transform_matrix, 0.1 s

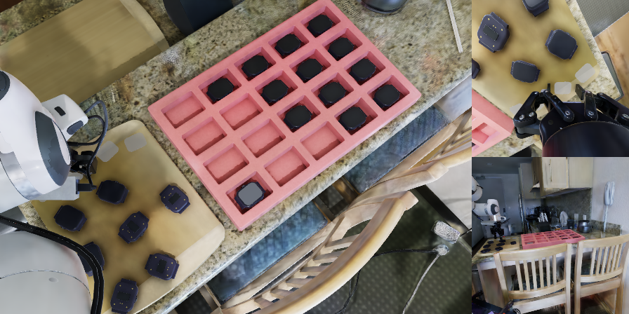R 580 303 28, -1 4 -100, 1 100 4, 66. Camera 308 -38 848, 35 0 -94, 0 -100 0
matrix: -1.000 0.009 -0.013 0.580 0.009 0.999 0.038 0.303 0.013 0.037 -0.999 0.028; gripper: 0.066

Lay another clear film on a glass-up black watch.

matrix: -1.000 0.018 -0.004 0.582 0.018 1.000 0.004 0.302 0.005 0.004 -1.000 0.026; gripper: 0.065
